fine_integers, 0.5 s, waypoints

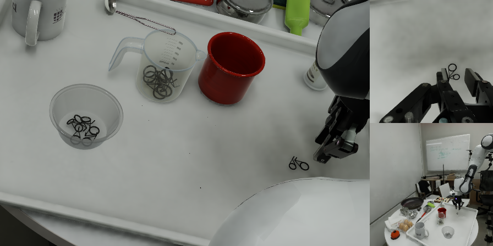R 479 -124 59, 0 1 -100, -100 9 0, 30. Camera -93 177 705, 64 -11 -76, 14 -95 26
47858,-12424,5930,-21122,23225,98,2980

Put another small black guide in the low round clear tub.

47584,-12222,4296,-21073,23260,111,2972
